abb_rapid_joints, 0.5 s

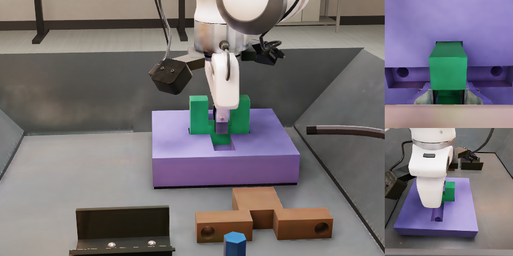R joints -14 24 -11 -132 10 155 15, 470 -227 66, 0 0 -100, -3 -100 0, 30. Camera 599 707 403, -8 -94 -34, -100 9 0
MoveAbsJ [-13.9,23.7,-10.7,-132.1,9.9,155.1,15.3], vmax, fine, tool0;
g_MoveTo 29.7;

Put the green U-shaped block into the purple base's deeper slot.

MoveAbsJ [-14.4,25.1,-10.1,-131.7,10.6,156.1,14.6], vmax, fine, tool0;
g_MoveTo 0.0;
